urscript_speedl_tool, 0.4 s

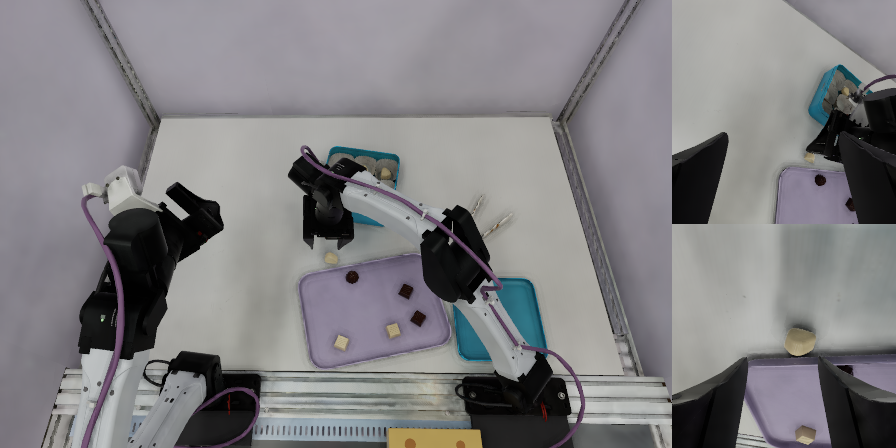R -51 902 476, -13 98 18, 99 13 4, 55. L -265 653 396, -8 37 92, 85 -46 26, 86. Camera 965, -3 86 50, 100 3 0

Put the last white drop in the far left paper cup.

speedl(in_tool([-0.006, -0.001, 0.005, -0.14, -0.14, 0.29]), a=5) # right
rq_move(89) # right
speedl(in_tool([0.000, 0.000, 0.000, 0.00, 0.00, 0.00]), a=5) # left
rq_move(0) # left
